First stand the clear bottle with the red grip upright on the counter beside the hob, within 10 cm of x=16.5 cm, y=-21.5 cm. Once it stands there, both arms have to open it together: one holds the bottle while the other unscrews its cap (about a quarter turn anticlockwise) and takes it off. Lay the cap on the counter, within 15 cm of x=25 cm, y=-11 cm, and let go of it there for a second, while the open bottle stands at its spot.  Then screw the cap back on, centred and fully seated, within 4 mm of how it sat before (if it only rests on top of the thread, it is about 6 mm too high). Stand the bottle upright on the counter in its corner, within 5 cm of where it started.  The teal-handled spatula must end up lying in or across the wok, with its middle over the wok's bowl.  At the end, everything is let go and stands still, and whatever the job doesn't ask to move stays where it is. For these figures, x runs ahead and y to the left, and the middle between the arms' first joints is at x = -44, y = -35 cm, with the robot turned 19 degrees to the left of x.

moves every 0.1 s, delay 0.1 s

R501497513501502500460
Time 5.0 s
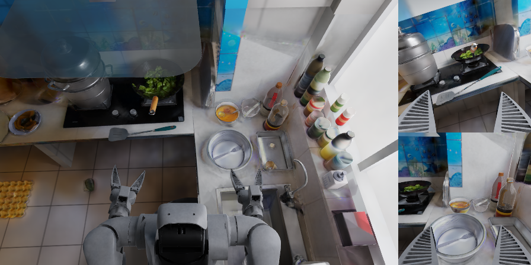C562 R556772350500536593600498501119e531710196 L424771350499534594595530490119e441705194

R502495527502503500460
R502490543504505500471
R502487554506506499500e513585525
R503483560506506499500e512594540
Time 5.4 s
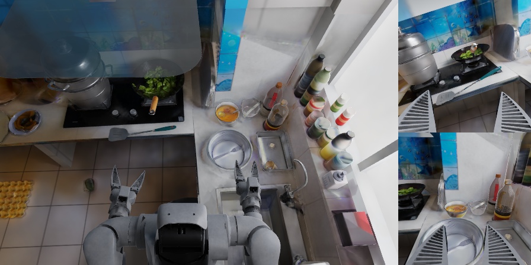C562 R558771364507534594600498493071e532729203 L424771350499534594595530490119e441705194

R503482561506506499500
R507481561506507500500
R511483560506508500500
R516483559505508500500
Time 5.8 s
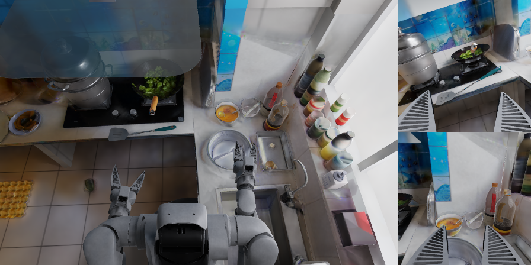C562 R560767387516528595599499483071e532760226 L424771350499534594595530490119e441705194

R519483558504508500500
R524484556502509500500
R526485554502509500500
R530485552501509500500
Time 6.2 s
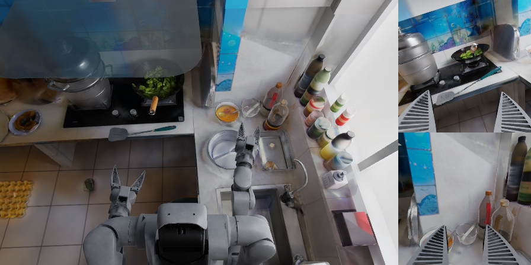C562 R569763409527526593596499472071e529775257 L424771350499534594595530490119e441705194

R534487549500509501500
R537487547499509501500
R538488546499509501500
R537489546499509501500
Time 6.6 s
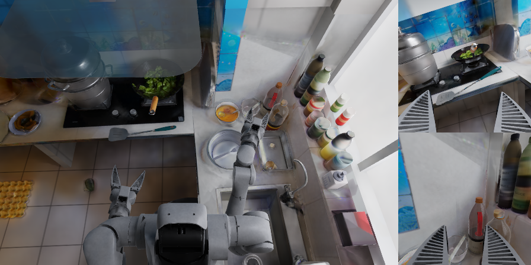C562 R583760427538529588592500460071e527777286 L424771350499534594595530490119e441705194

R537490546499509501500
R536494547499507500500e513485555
R535497547499506500500e517485548
R533501547500504500500
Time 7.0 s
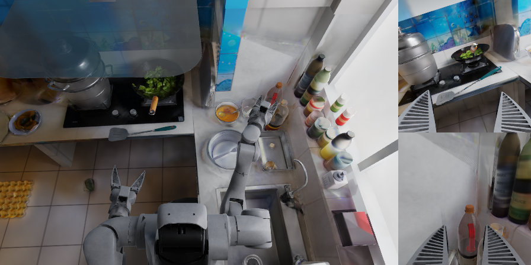C562 R598760445547532582587499451071e530772308 L424771350499534594595530490119e441705194

R530504547
R522505538
R517504529
R508501516
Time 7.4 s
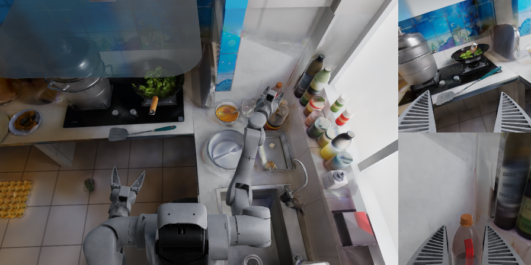C562 R607763461548531582586499449071e535767319 L424771350499534594595530490119e441705194

R503498506
R500498502
hold
hold
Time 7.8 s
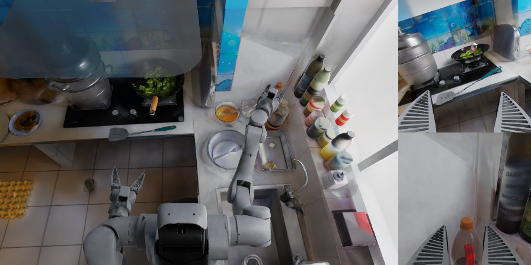C562 R608763462548531582586499449071e537766321 L424771350499534594595530490119e441705194

R506502510
R512506518
R516507523
R517507525
R514504520
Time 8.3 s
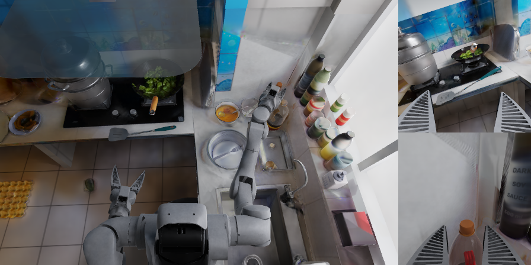C562 R613767470548531582586499450071e540763326 L424771350499534594595530490119e441705194

R510502515
R505500508
R502499503
hold
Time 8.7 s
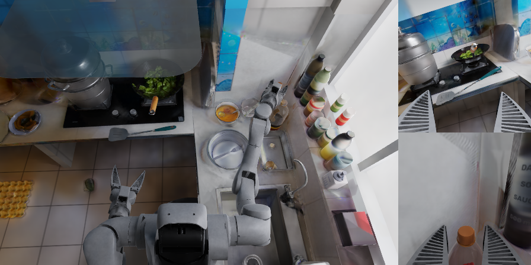C562 R616767474548531582586499449071e542760329 L424771350499534594595530490119e441705194

hold
hold
R500500500500500500460 L500500500500500500460
R500500500500500500460 L500500500500500500460
R500500500500500500460 L500500500500500500470
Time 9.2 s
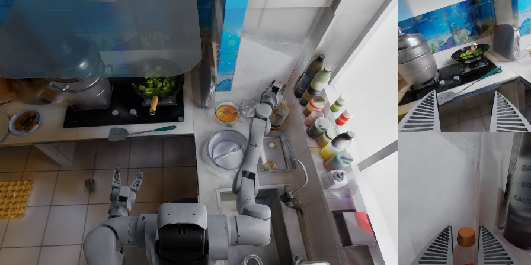C562 R616767474548531582586499449032e542760329 L424771350499534594595530490074e441705194

R500500500500500500469 L500500500500500500495
R500500500500500500470
R500500500500500500470
hold
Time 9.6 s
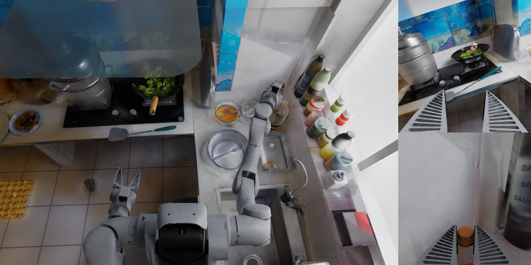C562 R616767474548531582586499449032e542760329 L424771350499534594595530490069e441705194

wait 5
R500489500
R500479499500499500490
R499459499501496500490 Le476495498
R498445498501494499490 Le468493498
R492440495502491499490 L504502499
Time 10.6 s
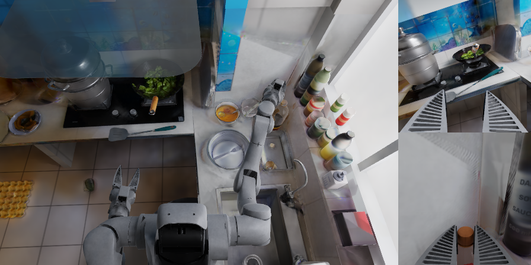C562 R615756473544533584589499454032e545758331 L424771350499534594595530490069e437704194

R484442493501488499490
R467460489501485499490 L508497509500503498500e468507501
R455476486501483499490 L517494518500506496500e459520503
R447491484500481499490 L531490531501511493500
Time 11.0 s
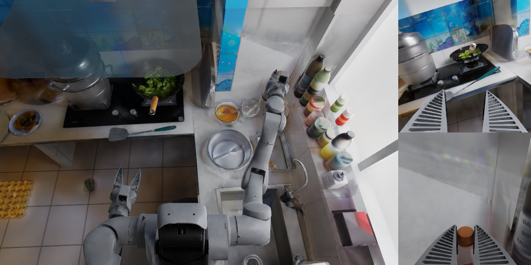C562 R605741470528531591596500470032e552757332 L426771352502535594595528488069e430707194

R447495483500482499490 L537487538501514492500
R448496482500484499490 L539484543502514492500
R446497481500485499490 L539482544502514491500
R445499481501486499490 L539482545502515492500
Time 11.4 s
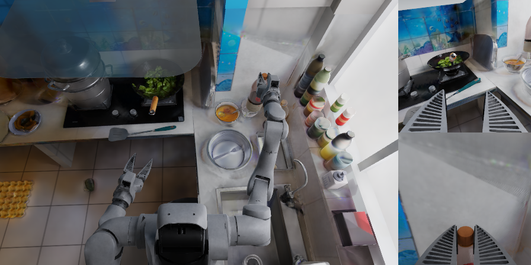C562 R580738463502531595600500498032e557762326 L442768367527534590594513467069e417735206

R446501481501488499490 L538481546502515493500
R446502481500488499490 L535483547502516495500
R444501481500488500490 L533485547502516496500
R444501481500488500490 L530487548501517498500
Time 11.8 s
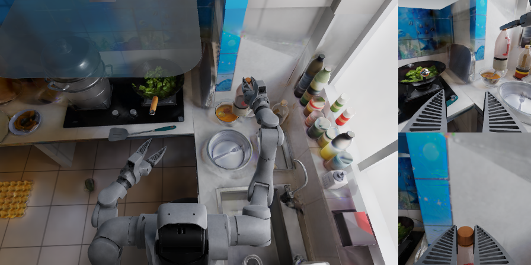C562 R560739456487531594599499513032e558765321 L457763381548530583586503449069e406761231

R444501481500488500490e508505490 L528489547501518499500
R447502481500489499490 L523491547501517501500
R451501481500489499490 L520494545500517502500
R450501481501489499490 L516495544500517503500
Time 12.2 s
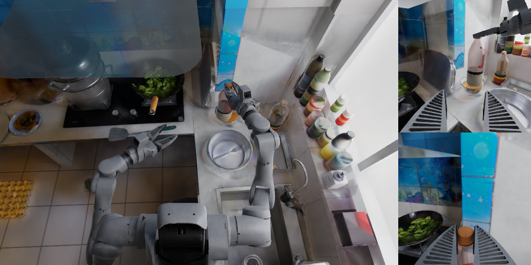C562 R534740448469531590594500533032e559768318 L473761398572528563566498425069e393768270

R448501481501489499490 L512494545501516504500
R449505483501489500490 L510494545501515505500
R450510483501488500490 L509493546501515504500
R469527489501491500490 L508492547502515504500
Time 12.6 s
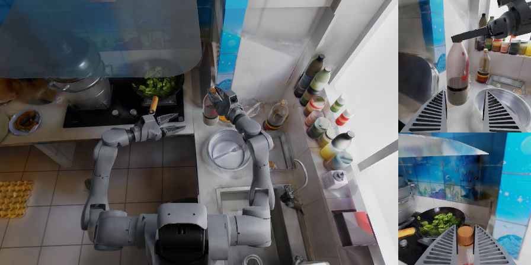C562 R513743440455531583588499548032e561770313 L484761411586530540543498410069e387758300

R487540495500495500490 L506491549502515504500
R499548499500497500490e524509465 L504491551502513504500e504444571
R501547500e522507468 L503488552502512503500e513439569
R502535500500498499490 L497485546503508502500
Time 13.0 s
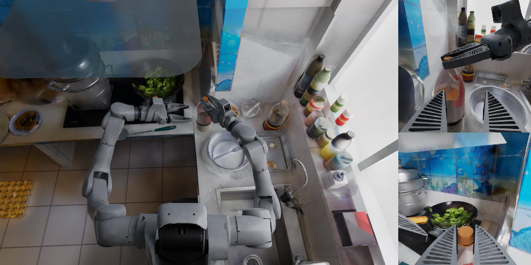C562 R509759439449530580584500554032e566773303 L493762424593534515517497401069e391742327

R502524499 L496484539503505501500
R501513501 L494492526
R500511501 L489493518502497501500e496479507
R500505500 L487499509501497502500e491486500
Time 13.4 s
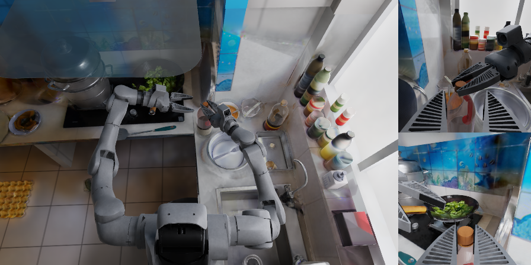C562 R510767439448532580584500555032e569774298 L496759430594533507508499400069e397730340

L482498515501495502500
L486498513501496500500
L487500511501496500500
L491502508500497501500
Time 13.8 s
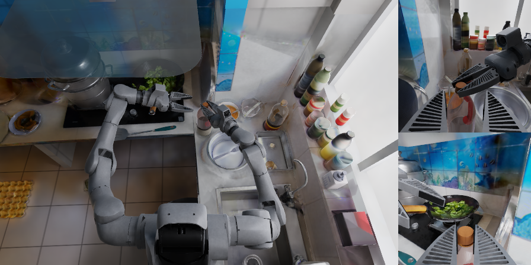C562 R510767439448531580584499555032e569774298 L493758432593534510511500401069e396728340

L495501504
L498500502
L498499502
hold
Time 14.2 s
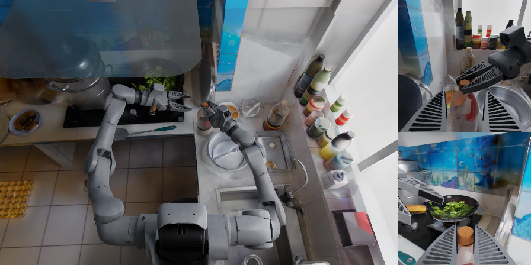C562 R510767439448531580584499555032e569774297 L492758433593535511512500401069e395727340

hold
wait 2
R500500500500500500540
R500500500500500500540
R500500500500500500540
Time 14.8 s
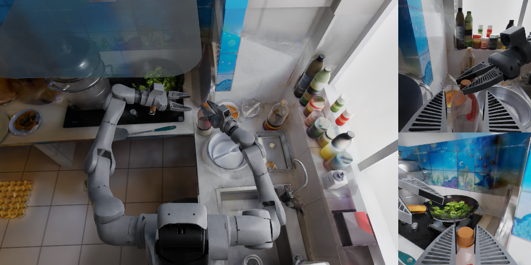C562 R510767439448531580584499555063e569774297 L492758433593535511512500401069e395727340

R500500500500500500540
R500500500500500500540
R500500500500500500532
R500500500500500500516
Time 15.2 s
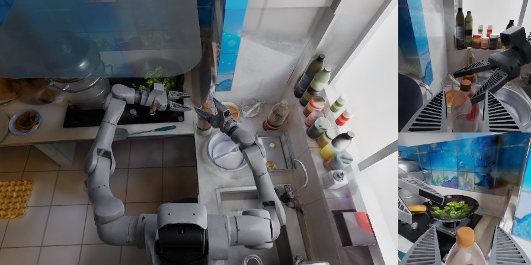C562 R510767439448531580584499555114e569774297 L492758433593535511512500401069e395727340

R500500500500500500506
hold
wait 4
R499511500501497501500
R499522499502493502500
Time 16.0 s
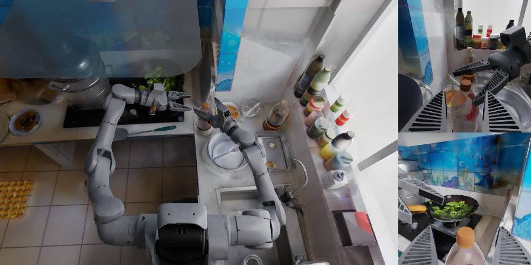C562 R509768439446530579583499556119e570774296 L492758433593535511512500401069e395727340

R501534499502490502500
R502539499502489502500
R503541499502489502500
R503540500502488502500
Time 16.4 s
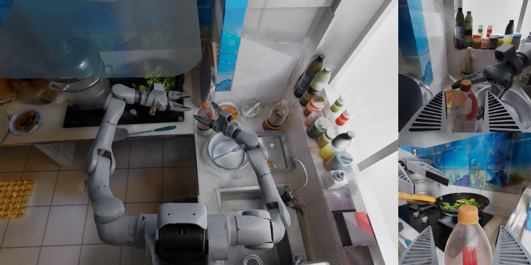C562 R508781438435526571574500567119e573774294 L492758433593535511512500401069e395727340

R502537502502490502500
R503534505503493501500
R500527505502497501500
R500520505
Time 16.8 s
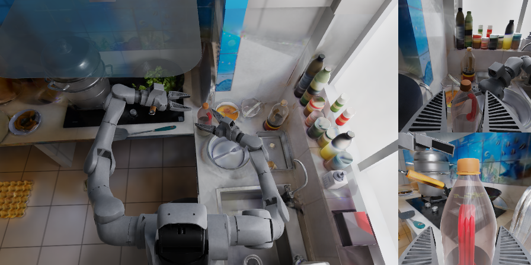C562 R508798438426523563564499577119e572773298 L492758433593535511512500401069e395727340

R499510503
R500502502
R500498502
R500498501
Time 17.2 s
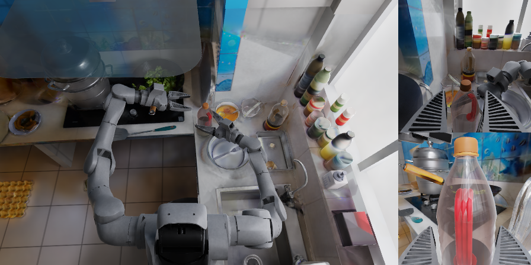C562 R508801439426522563565499576119e570774299 L492758433593535511512500401069e395727340

R500498501
hold
R496499503
R493499506
R492499507
R493499508
R496500505
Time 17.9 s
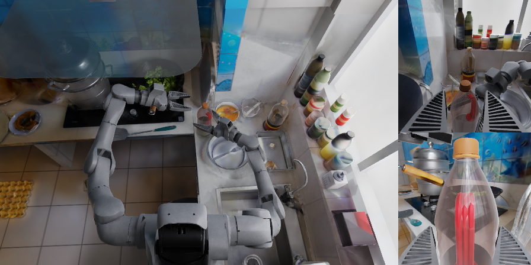C562 R505800441425522563564499577119e569773301 L492758433593535511512500401069e395727340

R499501502
hold
R501502501
R501502500
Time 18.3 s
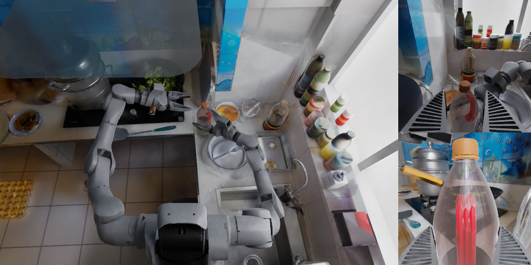C562 R505800441425522563564499577119e568773302 L492758433593535511512500401069e395727340

hold
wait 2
R500501500500500500460 L511504501
R500501500500500500460 L522508502
R500500500500500500460 L531512503
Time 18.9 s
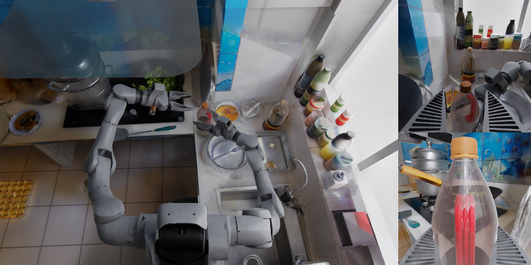C562 R505800442426522563565499576107e568773302 L495759434593534512512500401069e396727341

R500500500500500500460 L533515504
R500500500500500500460 L534513504e515496510
R500500500 L534511504e515493510
L524504505
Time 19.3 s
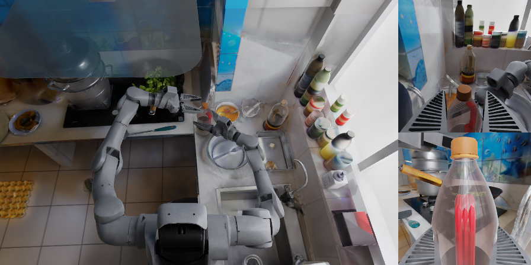C562 R505800442426522563565499576107e568773302 L509766436593535511513499401069e403728344

L519501503
R500501500 L511501501
R500502500 L505500500
hold
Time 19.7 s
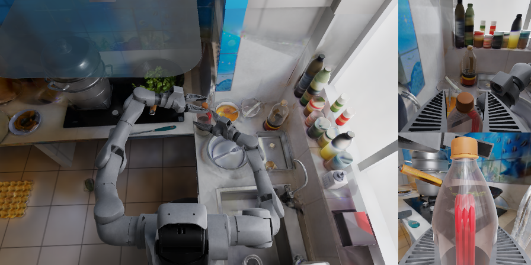C562 R505800442426522563565499576106e568773302 L514766436593534511512499401069e406727346

Le498495501
Le498495501
L498497502
L500498501
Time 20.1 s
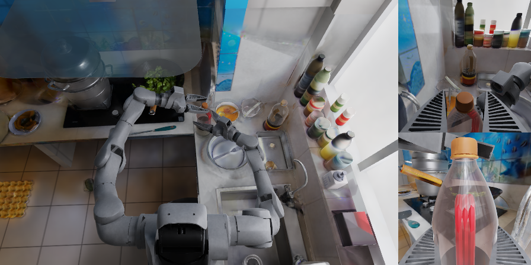C562 R505800442426522563565499576106e568773302 L514767436593535511512500401069e406726346

hold
hold
L500501499500500500460
L500500500500500500460
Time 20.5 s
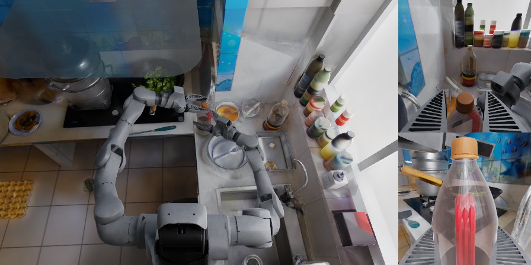C562 R505800442426522563565499576106e568773302 L514766436593535512512500401050e406726346

L501500500500500500460
L501500500500500500469
L500500500500500500470
L500500500500500500470
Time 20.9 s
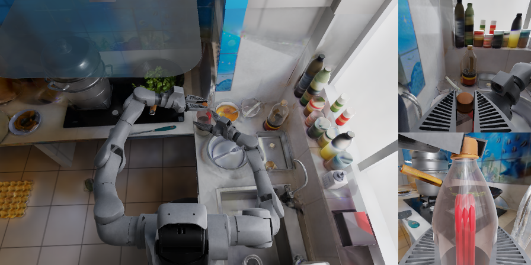C562 R505800442426522563565499576106e568773302 L514767436593535511512500401031e405727346

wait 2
L500500500500495500490
L500500501500491500490
L499501500500486499490
R499501498 L498501500500482499490
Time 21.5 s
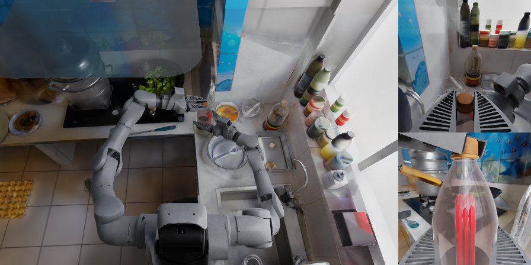C562 R505800442426522564565499576106e568773302 L514766437591535522524500403031e400732340

R499501498 L498502499500480500490
R499501498 L498502499500481500490
R499501498 L498501498500481500490
R499501498 L498501499500481500490
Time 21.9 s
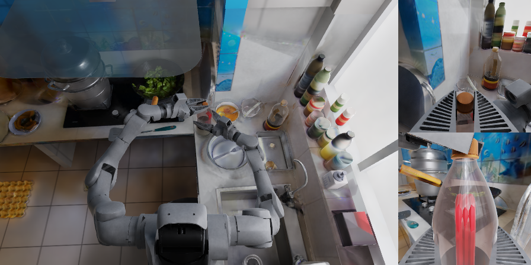C562 R505800442426522564565499576106e568773302 L514766438583535544547500412031e394742331

R499502498 L499501498500481500490
R499502498 L500501498500481499490
R500502499 L500501498500481499490
R500502499 L500501499500481499490
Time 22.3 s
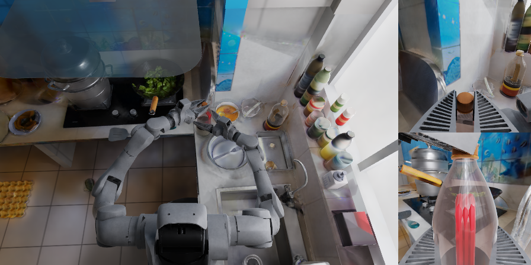C562 R505800442426522563565499576106e568773302 L513766439567535566570501429031e399754324

R500502499 L500500499500481499490
R500502499 L499500498500481500490e547530486
R500502499 L499500498499480500490e551526487
R500502499 L500501499499480499490
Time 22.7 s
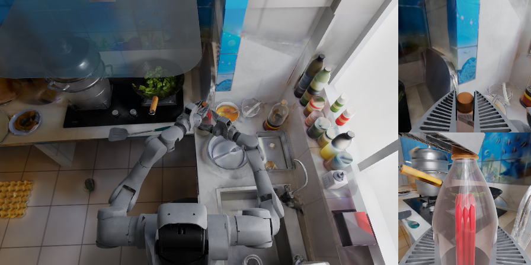C562 R505800442426522563565499576106e568773302 L512766439543535583589501454031e417766318

L500500499500481499490
L500500499500481499490
L499500499499481499490
L499500499499481499490
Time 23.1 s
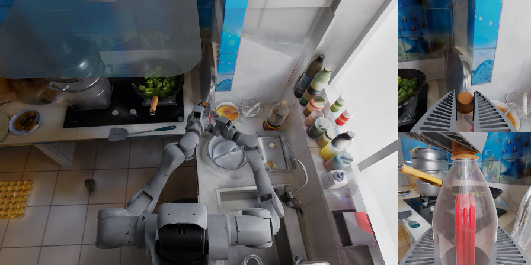C562 R505800442426522563565499576106e568773302 L511766439518534592598501480031e437770314

L500495499500483499490
L500491499500485500490e546494491
L500483499499492500490e536493494
L501477499
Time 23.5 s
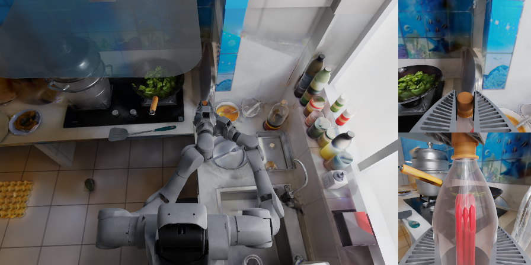C562 R505800442426522563565499576106e568773302 L511763439501534594600501499030e451769313

L497485500
L496492501
L496499501
L496499501
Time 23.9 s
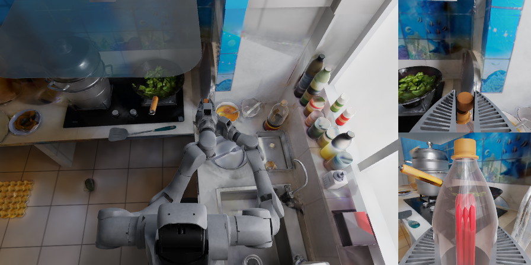C562 R505800442426522563565499576106e568773302 L512758439501535594600500499030e456767313

L495500501
L495500501
L496500501
L498500501
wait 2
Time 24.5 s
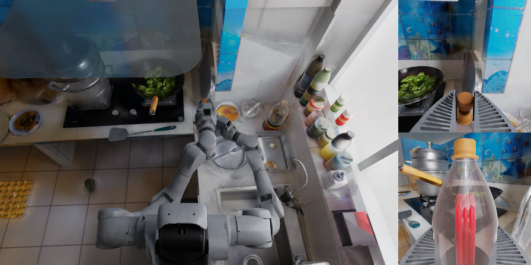C562 R505800442426522563565499576106e568773302 L511758439500535594600500500030e455767313

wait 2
L487501503
L473501505500501500490
L458504507500502500490
L451508507500503500490
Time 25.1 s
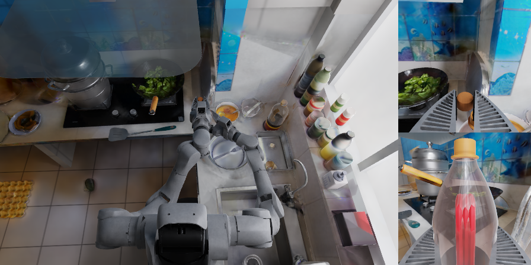C562 R505800442426522563565499576106e568773302 L500758442501534594600500499030e449769312

L453524506
L461538505500502500490e460515480
L477552502
L488559499
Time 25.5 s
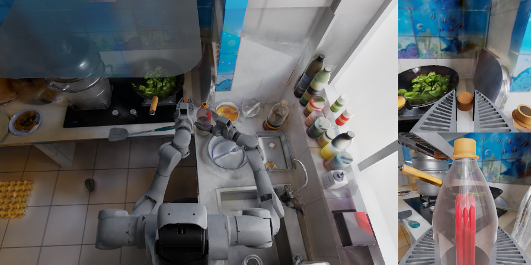C562 R505800442426522563565499576106e568773302 L484769445503533594600499497030e435774307

L497565498
L500565497
L501565497
L500565497
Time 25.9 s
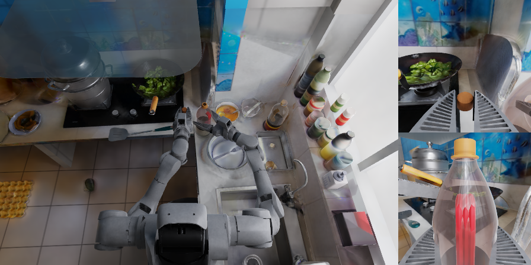C562 R505800442426522563565499576105e568773302 L484793445503533594600500497030e429777300

L500564497
L501563497e505503490
L501559497e508502493
L502556496
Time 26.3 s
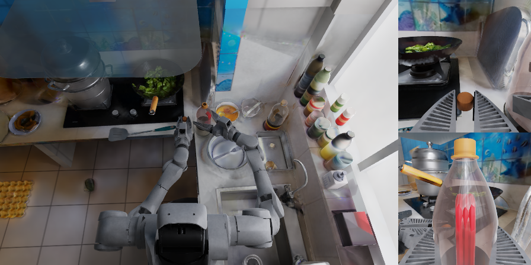C562 R505800442426522563565499576105e568773302 L483817445503534594600500497030e428778297

L501540497
L502525499
L503514500
L503511500
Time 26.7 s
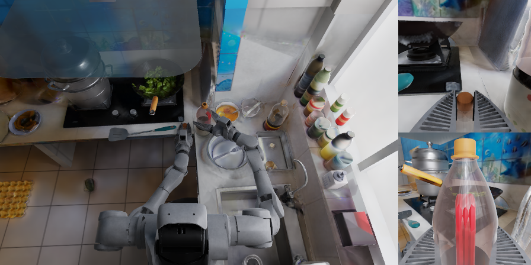C562 R505800442426522563565499576105e568773302 L483830444503535594600500497030e430778297

L503505500
L503502500
L503502499
L503502499
